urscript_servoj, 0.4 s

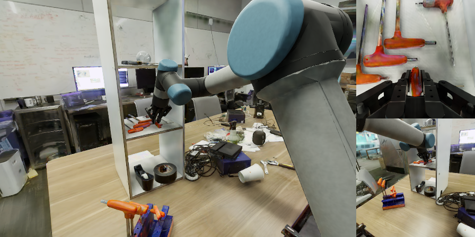R joints -188 -58 76 -136 -88 -4, 812 25 356, 47 -3 -88, -6 -100 0, 16. Camera 90 410 613, 78 -56 -30, -59 -81 -1
servoj([-3.2886, -1.0169, 1.3315, -2.3738, -1.5293, -0.0722])
rq_move(206)

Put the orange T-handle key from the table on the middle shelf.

servoj([-3.2889, -1.0132, 1.3409, -2.3842, -1.5287, -0.0726])
rq_move(244)
